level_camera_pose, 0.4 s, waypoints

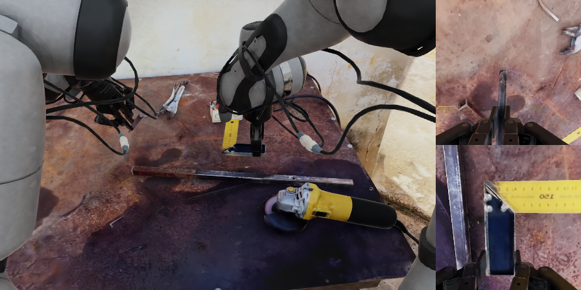R 92 648 724, 4 100 2, 13 -2 99, 39. L -257 590 768, 36 92 11, 58 -32 75, 13. Camera 710, -2 66 75, 100 3 0
R523662431504600502513498599039 L436648442536592511558468575013

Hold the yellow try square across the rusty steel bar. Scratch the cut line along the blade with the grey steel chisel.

R525671436500600500513500599000 L423650447512596524574475562000
